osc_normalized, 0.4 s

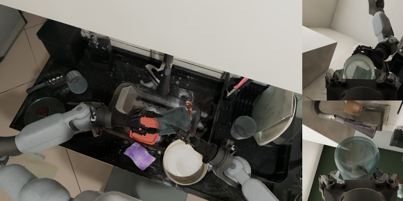R 375 -29 331, 17 94 29, 27 24 -93, 89. L 370 -2 335, 19 -97 13, -38 -20 -90, 77. Camera 127 -51 1164, 35 13 -93, 34 -94 0

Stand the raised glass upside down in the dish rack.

[0.001, 0.012, 0.005, -0.003, 0.004, 0.008, -0.12, 0.003, 0.003, 0.002, -0.003, 0.003, 0.003, -0.11]
